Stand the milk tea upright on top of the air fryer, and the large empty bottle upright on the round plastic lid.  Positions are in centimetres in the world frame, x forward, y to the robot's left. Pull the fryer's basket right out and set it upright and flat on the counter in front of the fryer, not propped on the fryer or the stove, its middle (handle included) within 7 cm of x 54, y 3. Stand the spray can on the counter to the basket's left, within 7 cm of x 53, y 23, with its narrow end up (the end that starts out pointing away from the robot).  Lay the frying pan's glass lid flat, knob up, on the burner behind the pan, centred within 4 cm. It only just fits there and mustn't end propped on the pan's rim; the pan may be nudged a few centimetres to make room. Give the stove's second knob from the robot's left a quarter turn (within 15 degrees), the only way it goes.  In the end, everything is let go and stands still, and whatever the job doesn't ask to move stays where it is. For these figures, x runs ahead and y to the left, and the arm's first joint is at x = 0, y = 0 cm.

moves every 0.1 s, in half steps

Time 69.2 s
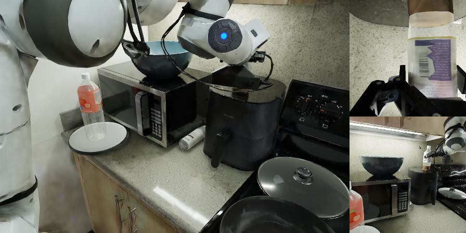C528 R563552454539535585409501542071e464505325

R496498495500500500522
R496486498503500499512
R498480499
R498480499
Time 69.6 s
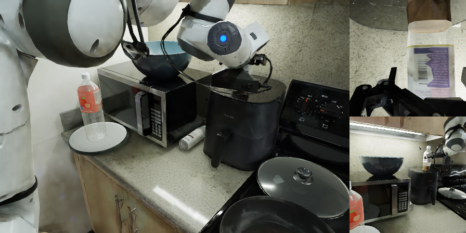C528 R563554454539536585409500542088e463505325

R500480500
R500484500
R500490500
hold
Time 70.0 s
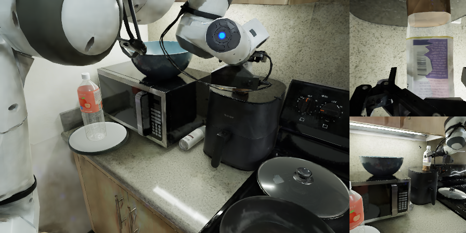C528 R562551454540534585409501542088e463504325

hold
hold
hold
hold
hold
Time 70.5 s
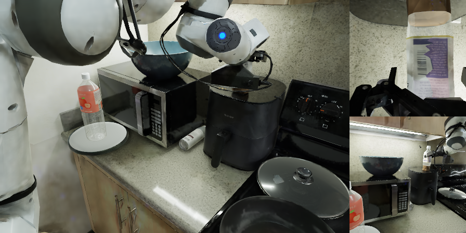C528 R562551454540534585409501542088e463504325

hold
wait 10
R495502488
R489502477
R476502450
